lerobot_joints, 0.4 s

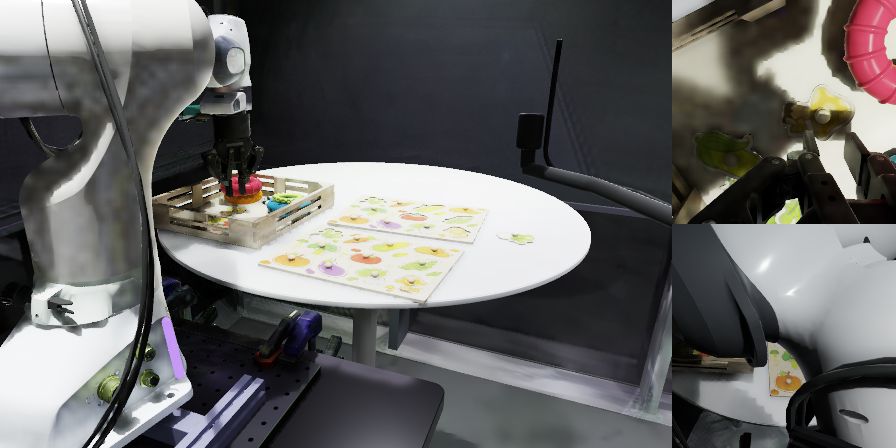R joints 41 39 -20 -105 20 138 130, 594 242 54, 0 0 -100, 88 -48 0, 27. Camera -346 -408 371, 86 38 -33, 40 -92 0
{"j1.pos": 41.2, "j2.pos": 39.2, "j3.pos": -20.1, "j4.pos": -104.8, "j5.pos": 20.3, "j6.pos": 137.6, "j7.pos": 129.7, "grip.pos": 30}

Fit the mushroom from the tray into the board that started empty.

{"j1.pos": 40.8, "j2.pos": 42.1, "j3.pos": -19.2, "j4.pos": -103.2, "j5.pos": 21.4, "j6.pos": 138.8, "j7.pos": 129.3, "grip.pos": 30}
